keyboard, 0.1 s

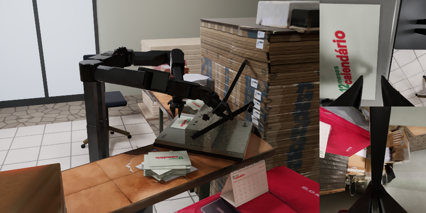R 347 566 1395, 73 63 -27, 32 3 95, 7. L 106 713 1787, 1 100 -1, -94 2 34, 29. Camera 807, 0 34 94, 100 0 0

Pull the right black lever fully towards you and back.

R> d1 f1 x7 L> a1 f3
